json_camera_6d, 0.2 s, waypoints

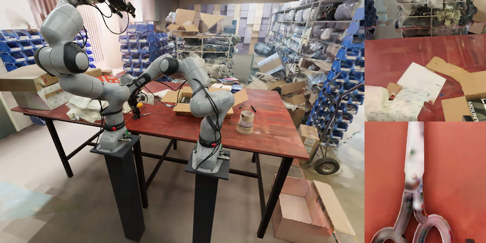R -377 -46 1514, 13 83 55, 56 40 -73, 89. L -340 -660 1150, 26 18 95, 95 16 -29, 89. Camera 703, 0 -88 -48
{"right": {"position": [-0.377, -0.046, 1.514], "rotation": [0.819, -0.399, 0.412, 0.559, 0.397, -0.728], "gripper": 0.089}, "left": {"position": [-0.340, -0.660, 1.150], "rotation": [0.199, -0.972, 0.129, 0.945, 0.156, -0.286], "gripper": 0.089}}

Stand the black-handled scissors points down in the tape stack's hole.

{"right": {"position": [-0.384, -0.041, 1.517], "rotation": [0.830, -0.396, 0.393, 0.540, 0.395, -0.743], "gripper": 0.050}, "left": {"position": [-0.339, -0.660, 1.151], "rotation": [0.199, -0.970, 0.137, 0.946, 0.154, -0.286], "gripper": 0.089}}
